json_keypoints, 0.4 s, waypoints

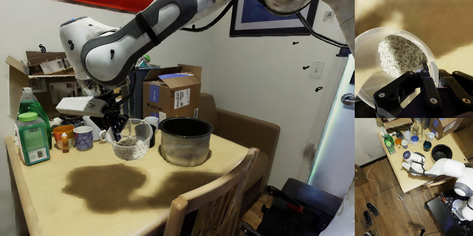R 635 188 179, 4 -29 -96, 92 38 -8, 7. Camera 112 493 456, 62 -72 -33, -74 -67 6
{"arm": {"points": [629.8, 223.2, 293.3, 622.3, 182.9, 179.7, 647.5, 193.5, 177.6]}}

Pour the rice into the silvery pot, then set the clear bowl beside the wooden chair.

{"arm": {"points": [664.2, 67.2, 342.7, 644.1, 73.4, 224.1, 664.0, 74.6, 222.5]}}
